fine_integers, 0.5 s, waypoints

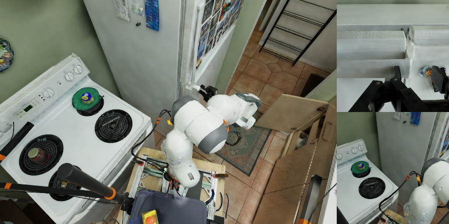R 453 -37 270, 50 86 0, 1 -1 100, 50. Camera -249 -5 1138, 50 12 -86, 24 -97 0
45311,-3712,27026,5314,19239,19351,5036

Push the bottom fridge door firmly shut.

46104,-223,26826,5391,19069,19030,4961
